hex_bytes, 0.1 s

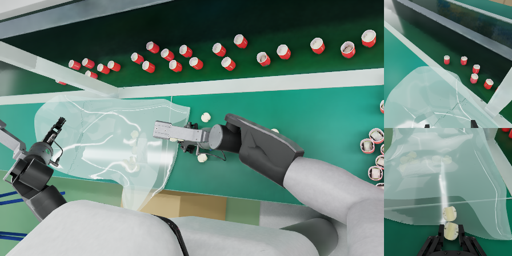R -514 850 175, -81 57 17, 21 2 98, 23. L -858 661 198, -52 64 57, 74 0 67, 70. Camera 866, -48 85 20, 87 49 0

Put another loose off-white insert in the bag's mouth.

8427DF861800800800D32800800800800800800000
